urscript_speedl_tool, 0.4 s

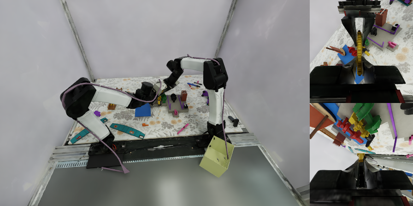R 41 558 699, -53 85 -10, 70 37 -61, 19. L 1 562 656, 49 38 79, 69 38 -61, 17. Camera 707, 0 69 73, 100 0 0

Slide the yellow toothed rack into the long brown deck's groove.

speedl(in_tool([0.000, 0.000, 0.000, 0.00, 0.00, 0.01]), a=5) # right
rq_move(255) # right
speedl(in_tool([0.000, 0.000, 0.000, 0.00, 0.00, 0.00]), a=5) # left
rq_move(160) # left
